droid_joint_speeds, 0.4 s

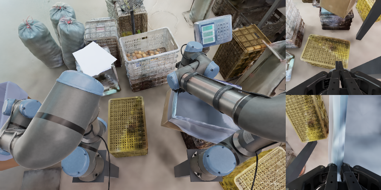R joints -63 -94 -121 -66 105 33, 382 -183 870, -29 14 -95, -17 -98 -10, 6. L joints -17 -79 -139 -86 72 151, 253 408 852, 15 -59 -79, -96 -28 3, 2. Camera -81 3 1733, 47 1 -88, -1 -100 -2

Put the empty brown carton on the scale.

[-0.06, -0.08, 0.03, -0.12, -0.07, -0.16, 1.00, 0.00, 0.00, 0.00, 0.00, 0.00, 0.00, 0.98]
